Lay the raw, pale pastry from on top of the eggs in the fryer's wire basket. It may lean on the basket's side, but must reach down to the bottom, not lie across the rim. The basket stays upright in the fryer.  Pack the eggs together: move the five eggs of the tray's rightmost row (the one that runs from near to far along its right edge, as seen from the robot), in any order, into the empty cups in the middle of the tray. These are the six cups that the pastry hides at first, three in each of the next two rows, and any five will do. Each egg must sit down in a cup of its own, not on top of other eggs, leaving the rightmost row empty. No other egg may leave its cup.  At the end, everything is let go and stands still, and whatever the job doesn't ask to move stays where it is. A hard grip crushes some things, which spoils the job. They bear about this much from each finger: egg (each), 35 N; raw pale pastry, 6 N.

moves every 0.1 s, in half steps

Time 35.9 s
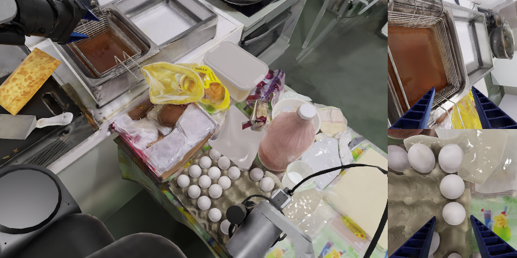C561 R551696280530591528567500426061e569613213 L424623406534566567570435529064e384558298

R508526505
R504516502500500500469
R503508501500500500469e497512495
R502504499500500500482
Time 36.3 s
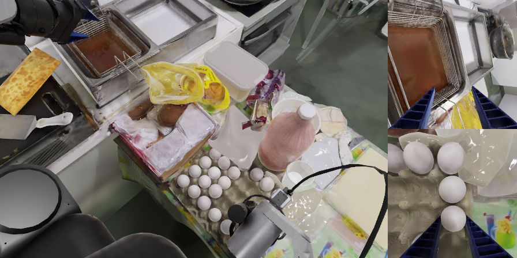C561 R552699281530591528567500426041e569615213 L424623406534566567570435529064e384558298

R499504498500500500490
R499504498500500500490
R499504498500500500490
R498504497
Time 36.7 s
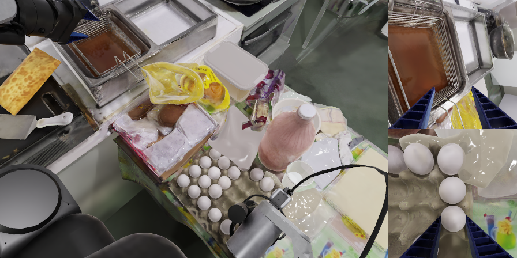C561 R552699281531591529567501426041e569615213 L424623406534566567570435529064e384558298

R498504497
R498504497
R498502497
R498502497
R498502497
R498486497
R498468497
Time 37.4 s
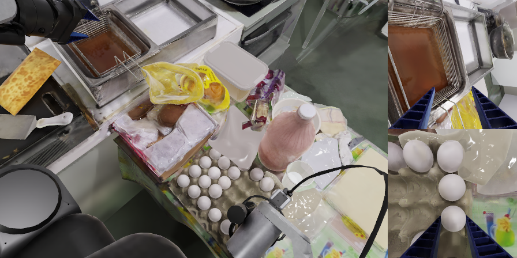C561 R551698280530591528567500426041e569615213 L424623406534566567570435529064e384558298

R499448510
R493438520
R475458540
R459482557
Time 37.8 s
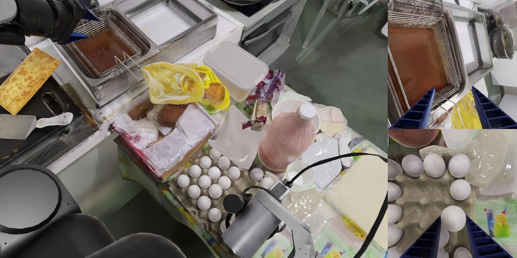C561 R547690285530591528568500426041e568612217 L424623406534566567570435529064e384558298

R467514543
R482532529e472534524
R494536513e481534507
R499528505
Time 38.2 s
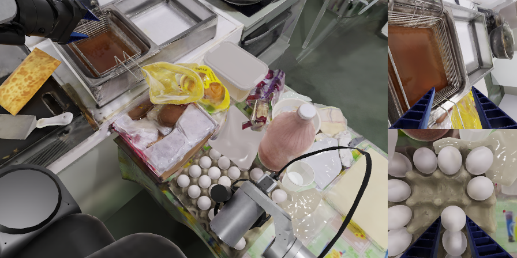C561 R543696290530591528567500426041e563617222 L424623406534566567570435529064e384558298

R504520502
R501520502
R502510503
hold
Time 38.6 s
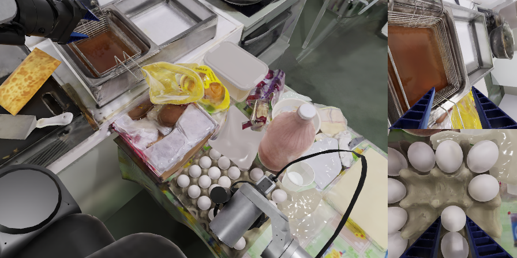C561 R544699290530591528567500426041e562619222 L424623406534566567570435529064e384558298

R504498502
R502498503
R502498503
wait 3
R500498500500500500521
R500496500500500500521
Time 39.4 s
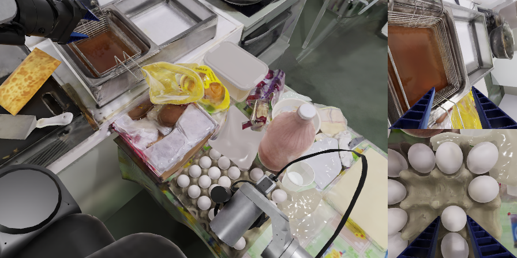C561 R544699290530591528567500426053e562618222 L424623406534566567570435529064e384558298

R499494498500500500514
R498492497
R493478492
R492466491
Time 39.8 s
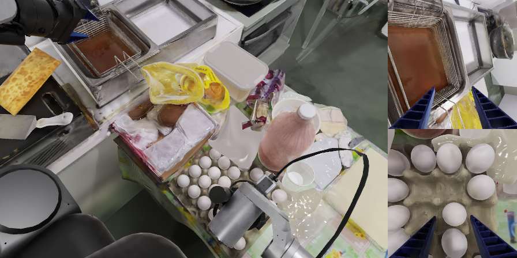C561 R543695289530591528567500426061e563617222 L424623406534566567570435529064e384558298

R506456490
R520452486
R547462486
R566476486
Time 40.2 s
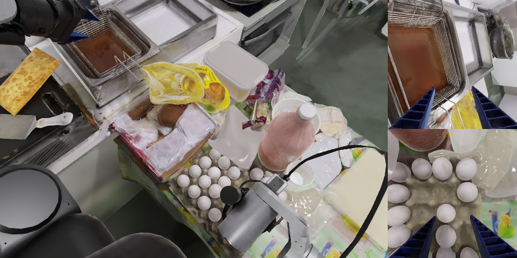C561 R550687287530591528568500426061e567612218 L424623406534566567570435529064e384558298

R559486486
R538490489
R518496494
R505500497
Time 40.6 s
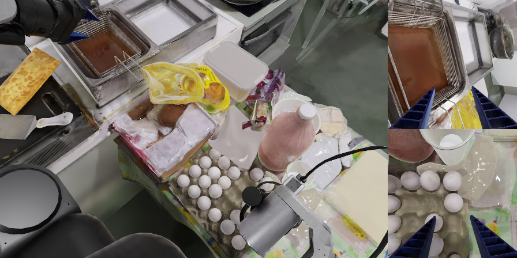C561 R556685286531591529568500426061e570610214 L424623406534566567570435529064e384558298

hold
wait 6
R507516503
R510532508
R512540509
